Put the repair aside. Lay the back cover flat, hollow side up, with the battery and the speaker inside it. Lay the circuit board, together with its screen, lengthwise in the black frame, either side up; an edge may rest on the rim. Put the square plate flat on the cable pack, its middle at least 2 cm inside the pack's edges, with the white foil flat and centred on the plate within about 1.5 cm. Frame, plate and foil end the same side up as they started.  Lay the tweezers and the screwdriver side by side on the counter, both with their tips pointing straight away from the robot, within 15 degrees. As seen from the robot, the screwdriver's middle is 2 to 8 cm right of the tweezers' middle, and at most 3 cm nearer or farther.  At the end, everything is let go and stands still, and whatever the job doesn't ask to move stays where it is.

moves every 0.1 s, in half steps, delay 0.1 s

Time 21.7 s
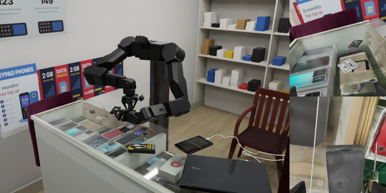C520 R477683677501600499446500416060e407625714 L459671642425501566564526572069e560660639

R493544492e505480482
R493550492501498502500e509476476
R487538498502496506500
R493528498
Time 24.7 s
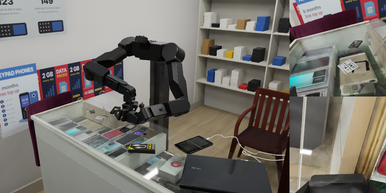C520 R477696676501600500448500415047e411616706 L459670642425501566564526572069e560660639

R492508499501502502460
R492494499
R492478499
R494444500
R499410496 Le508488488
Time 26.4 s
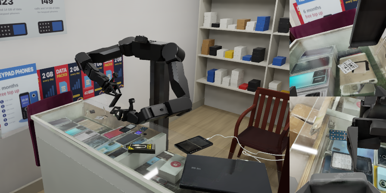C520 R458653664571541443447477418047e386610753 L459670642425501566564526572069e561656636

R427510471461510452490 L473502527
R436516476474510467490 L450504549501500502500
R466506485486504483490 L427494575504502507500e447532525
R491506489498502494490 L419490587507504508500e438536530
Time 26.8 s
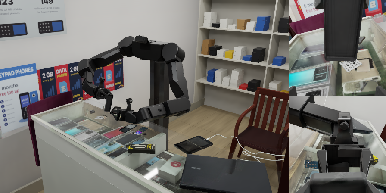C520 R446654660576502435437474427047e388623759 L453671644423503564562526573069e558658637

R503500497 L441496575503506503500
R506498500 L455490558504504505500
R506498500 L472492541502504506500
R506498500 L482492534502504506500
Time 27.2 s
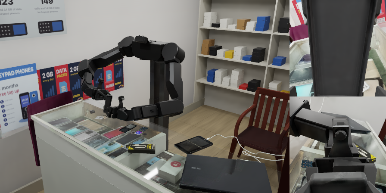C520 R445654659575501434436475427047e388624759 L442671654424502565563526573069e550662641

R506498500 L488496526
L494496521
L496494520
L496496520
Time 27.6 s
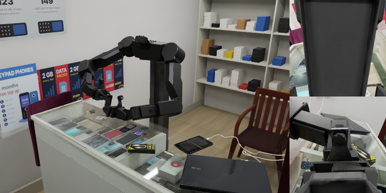C520 R445654659575500434436475427047e389625759 L441671656424501565563526573069e548663642

L496494520
L495494518
L498496515
L499498511
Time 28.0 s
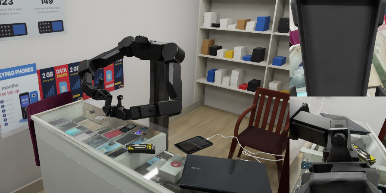C520 R445654659575500434436475427047e389625759 L440670657424500565563527573069e548663642

L501500504
L501502504
L503504503
L501504502
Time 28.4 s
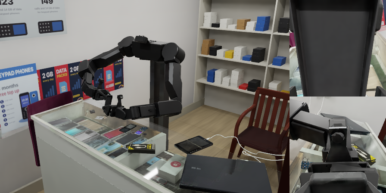C520 R445654659575500434436475427047e389625759 L440670658425500566563527573069e548663642

hold
hold
hold
L500500500500500500460
L500500500500500500460
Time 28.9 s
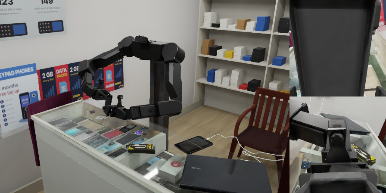C520 R445654659575500434436475427047e389625759 L440670658425500566563527573063e548663642

L500502500500500500460
L500500500502500499460
L500500500502500499460
L500500500500500500460
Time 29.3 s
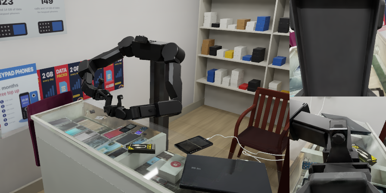C520 R446654659576500434437475427047e389625759 L440670658424500565563527573047e548663642

hold
hold
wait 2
R500500500500500500540
R500500500500500500540
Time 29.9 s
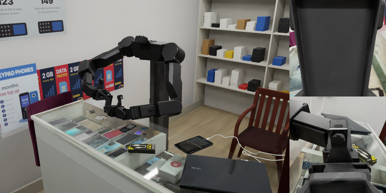C520 R446654659575500434436475427049e389625759 L440670658424500566563527573047e548663642

R498500501500500500538
R498500501500500500518
hold
hold
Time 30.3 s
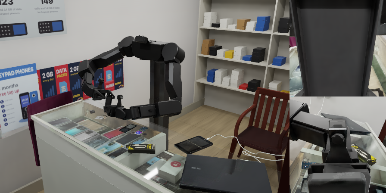C520 R446654659575500434436475427088e389625759 L440670658425500566563527573047e548663642

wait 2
R489502509 L505506496491500489490
R479502518 L509508492483500480490
R458510534505502514500 L515502484470500468490
R437518550508504527500 L519500470457500458490
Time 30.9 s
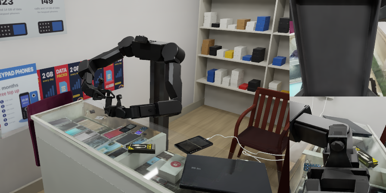C520 R445654661576500436438474426088e388624760 L441675660426516566568523570047e548662642

R428528560514500549500 L521494457449500454490
R432532559519496571500 L520492453444500451490e494418420
R442530559521490575500 L525506462441502445490e486402414
R452532563521484572500e490446528 L533516468440506441490
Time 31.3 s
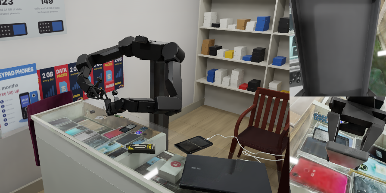C520 R433662672570537439452461421088e385614769 L445677654441561552575518564047e545654634

R452536561525480571500e492454512 L529512472444506442490
R452534558525478568500 L527512473444506442490
R447526552527474567500 L525518470447504445490
R452532558533472565500 L521524476450504448490
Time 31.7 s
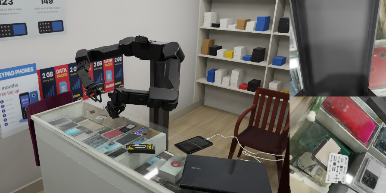C520 R423671684546579460487461409088e384605769 L453681648477595521581507558047e537638623

R458538555536468562500 L508536493467506465490e433442487
R467538550537464558500 L497546497483504480490e447452491
R472548538532470546500 L505542472485498486490
R478556533529476533500 L500538476493496495490
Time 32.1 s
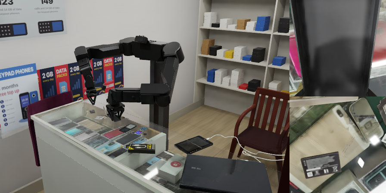C520 R412679696511599489519487403088e383599761 L455689648499600503584499554047e526629621

R486556520517488517500 L497528487
R494550508507498505500 L499524493e482470492
R495534510e501498486 L500524494e481462490
R499522511e501490486 L504510478490500495490
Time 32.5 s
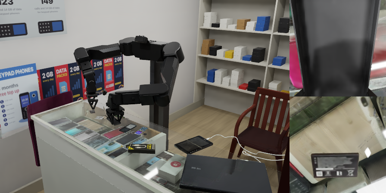C520 R410687698500600498529498404088e384600754 L455695649499600503584499555047e525629621

R495506507 L499500477496496498490
R490494495 L501502483
R492498497 L498500483
R494500500 L498500483
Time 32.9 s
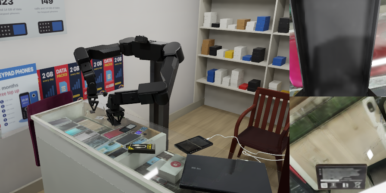C520 R411689700500600500529500404088e384600753 L455695648500600502584499555046e523626620

R493500498 L498500483
L499498487
L498498489
L499498493
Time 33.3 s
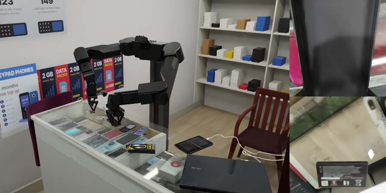C520 R410689700500600500528500404088e384600752 L455695647501600501583499555046e523626620

L500498494
hold
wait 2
R500510500
R500522500500498500500
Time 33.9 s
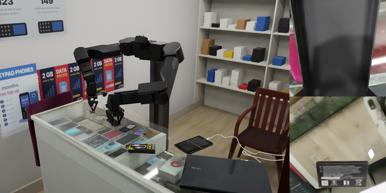C520 R410689700500600500528500404088e384600752 L455695646500600501583499556047e523625620

R500528503
R504528507
R506528510
R508528512
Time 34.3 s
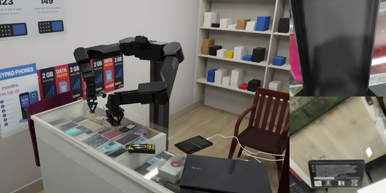C520 R409692698499600499529499404088e384600751 L455695646500600501583499556047e523625620

R505522509
R505520509
R505518509
R506520510
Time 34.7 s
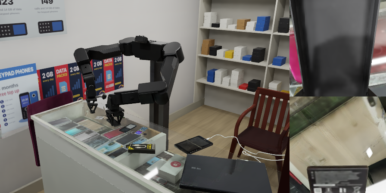C520 R409694698499600499529499404088e385601751 L455695646500600501583499556047e523625620

R508516509
R506514510
R508512509
R506512510
R508512509
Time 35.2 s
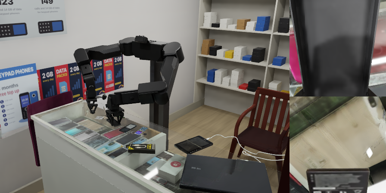C520 R409695698499600499529499404088e385602751 L455695646500600501583499556047e523625620

R504510507e502498496
R503504503e500496494
R500504503
R500504503
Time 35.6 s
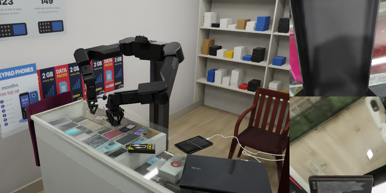C520 R410696699500600500529500404088e385602750 L455695646500600501583499556047e523625620

R500504503
R500504503500498500460 L500500500500500500523
R500504503500498500460 L500500500500500500523
R500504503500500500460 L500500500500500500521
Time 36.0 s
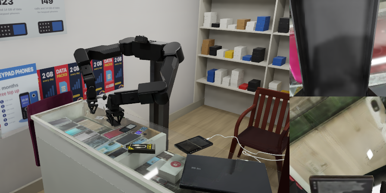C520 R410696699500600500530500405066e385602750 L455695646500600501583499556056e523625620

R501504502500500500460
R501504504502500499460
R501504504502500499460
R501504504500500500460
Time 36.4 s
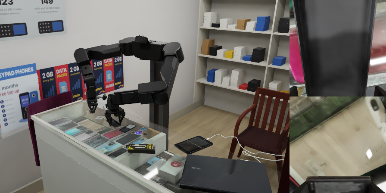C520 R410696699500600499530499405052e385602750 L455695646500600501583499556068e523625620

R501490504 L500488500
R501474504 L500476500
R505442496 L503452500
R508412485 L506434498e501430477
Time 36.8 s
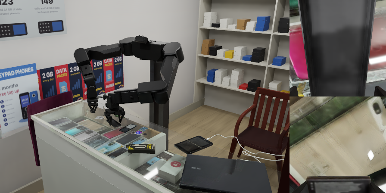C520 R411694701501600502530502404052e385601749 L455692646501600501583499556068e523623619

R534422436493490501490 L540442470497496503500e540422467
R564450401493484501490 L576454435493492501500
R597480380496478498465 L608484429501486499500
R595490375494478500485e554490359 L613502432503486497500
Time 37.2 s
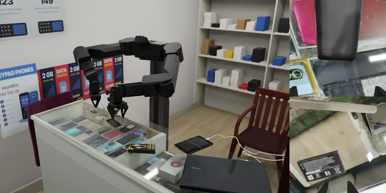C520 R420684690500600502536502407008e387596741 L463681637500600498580501560068e531611614

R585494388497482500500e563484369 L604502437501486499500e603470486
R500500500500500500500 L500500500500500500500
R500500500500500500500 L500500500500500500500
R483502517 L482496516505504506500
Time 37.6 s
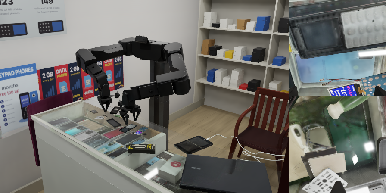C520 R434684675502600499546499411000e396596720 L478682627502600499575499567068e548607611

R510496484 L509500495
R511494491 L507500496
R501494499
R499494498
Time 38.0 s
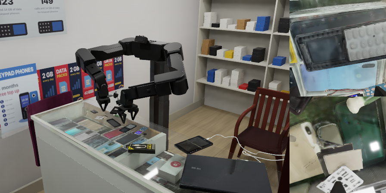C520 R433685676501600501545500411000e395596722 L476682628500600501576499565068e545607611

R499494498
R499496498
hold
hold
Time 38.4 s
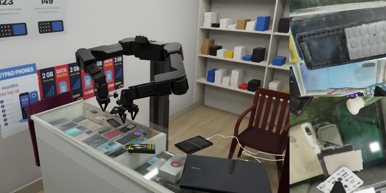C520 R433685676501600501545500411000e395596722 L476681628500600501575500566068e546607611

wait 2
R480494523500494500540
R457490545498490501540
R423482579497486503540
R406478596497482503540
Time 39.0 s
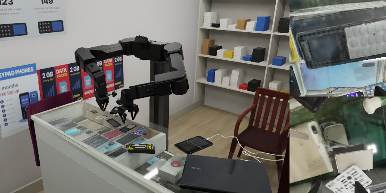C520 R429684680502600500551499414036e392595727 L476681628500600501575500566068e546607611

R421496595501484502540
R439518580503486503532
R471536546503490503515
R492540521501498502505
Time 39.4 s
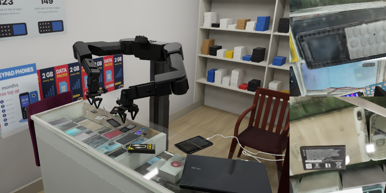C520 R414685695501600499559499419086e386588743 L476681628500600501575500566068e546607611

R498528507e497530505
R501520510e497524505
R500508503
R493500498
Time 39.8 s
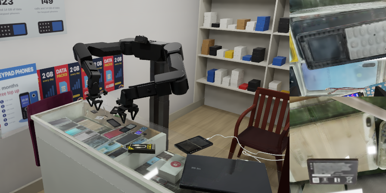C520 R414689698500600500561500420088e386591744 L476681628500600501575500566068e546607611

R493500498
R493500498
R494500500
R496502501
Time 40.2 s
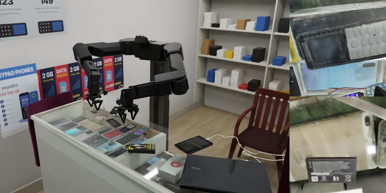C520 R414688697500600499560499420088e386591744 L476681628500600501575500566068e546607611

hold
hold
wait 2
R500512503503498500500
R498524504
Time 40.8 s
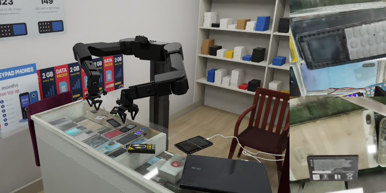C520 R413689697500600499560499420088e386591744 L476681628500600501575500566068e546607611

R501532504
R504534507
R505528506e500530497
R505520503e502528499
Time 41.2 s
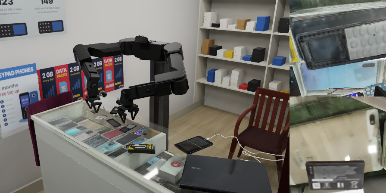C520 R412693698500600499560500420088e386594744 L476681628500600501575500566068e546607611

R513514499
R506508495
R505506493
R506508495
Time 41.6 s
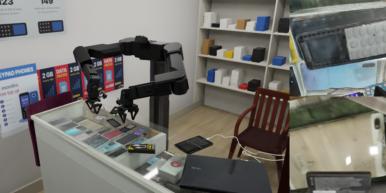C520 R412695698500600500560500420088e386597744 L476681628500600501575500566068e546607611

R506506498
R506506498
R506506498
R506506498
R506506498
R506506498
R506506498
R506506498
R506506498502498499460 L498500501500500500487
R506506498502498499460 L498502501500500500487
R506506500503498500460 L499500498500500500492
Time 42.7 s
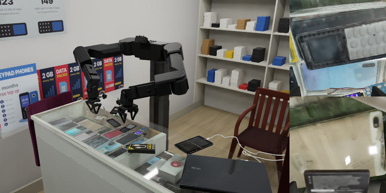C520 R412696698500600500560500420065e386597744 L476681628500600501575500566058e546607611

R507506499500498500460 L498500501
R508504501502498499460
R508504501502498499460
R508504501502498499460
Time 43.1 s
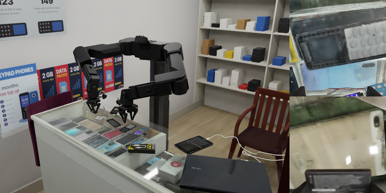C520 R412696698500600500559500420052e386597744 L476681628500600501575500566054e546607611

R508492501 L525500480500496500500
R508478501 L552500462499492498500
R510446494 L592500435499486498500
R513420491 L613502422497484500500
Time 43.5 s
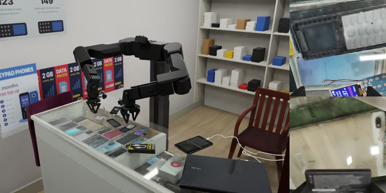C520 R412695699500600502559502419052e386597744 L482681624500600501574499567054e551606611

R536420439493498501490 L602518431497484497500
R566442405493500501490 L580532448499488498500
R595476381496496498490 L537544475502494499500
R599496383497498497490 L518546484500494497500
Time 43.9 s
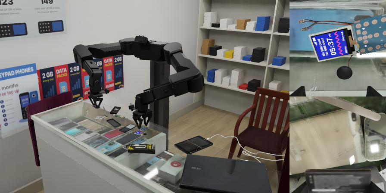C520 R420683688499600501558502419052e389594737 L498685614499600501569500572054e566604612

R589504392499504498490 L508530485
R582502393499506498490e566506391 L503512492
R579500396497504497490e573482393 L498502491
R557496404500502506490 L498502491
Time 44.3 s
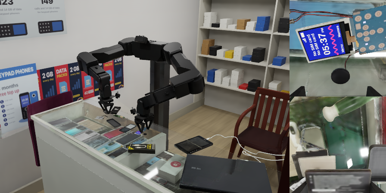C520 R441685668503600501557499418052e399601716 L500689613501600501568499573054e567606613

R535490424498504504490 L496502493
R528492444 L498502491
R510492472e527472471 L498502494
R502492487e515470484 L497500497
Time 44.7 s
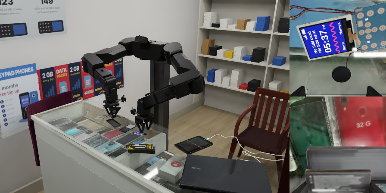C520 R450686655502600500556499417052e410600703 L501690612501600501568499574054e567606613

R486488496501500507490 L496500498
R490488495 L496500498
R497490497
R499490496
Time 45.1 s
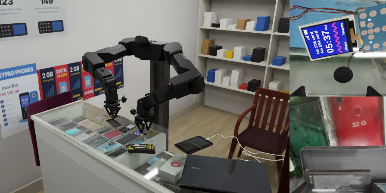C520 R449685655501600501555500417052e411598701 L500690612501600500568499574054e567606613

R499490496
R499494498
hold
hold
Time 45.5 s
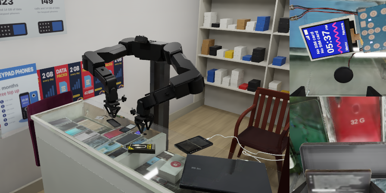C520 R449684654500600500556500417052e412597701 L500690612501600500568499574054e567607613

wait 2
L503510503
L502522506
L505528509
Re509476492 L508532512
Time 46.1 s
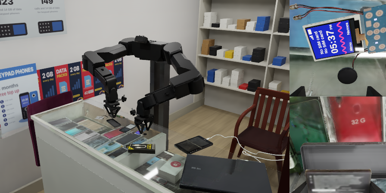C520 R449684654500600501555500417052e412596701 L500691611500600499568501574054e567607613

R500514500e512482489 L505526509
R492524497498496504490 L502522506
R503540500 L502518506
R501544504 L505516506
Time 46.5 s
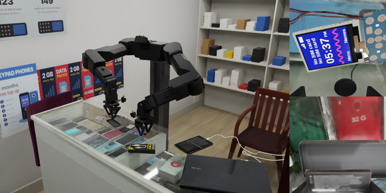C520 R448685653499600499557500418052e413594699 L500694612500600499568500574054e566609613

R507544508 L505516506
R509536508 L505516506
R508522503 L504514507
R507516505 L505510509
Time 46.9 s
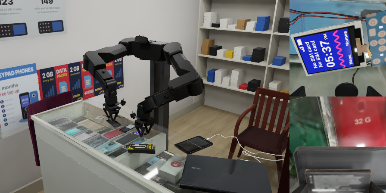C520 R448690653499600500557500418052e414597699 L500696612500600499567500574054e566610613

R507516505 L505510509
R508516506 L505510509
R507514505 L505510509
R508514506 L504510507
R507512505 L505510509
R504506502 L505510509
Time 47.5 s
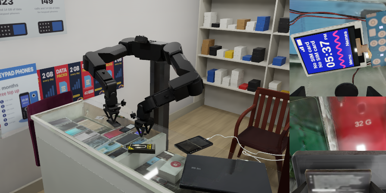C520 R448692654500600500556500417052e414598699 L500696612500600499568500574054e565610613

L504510507
L505510509
L504510507
R502506499 L504510507
R502510499 L505510509
R501514502 L505510509
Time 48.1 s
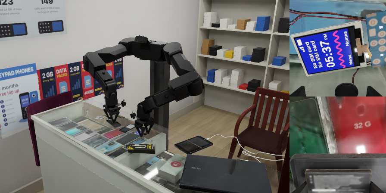C520 R449692654500600500556500417052e414598699 L500696612500600499568500574054e565610613

R498514501 L504510507
R497508500 L504510507
L504510507
L505510509
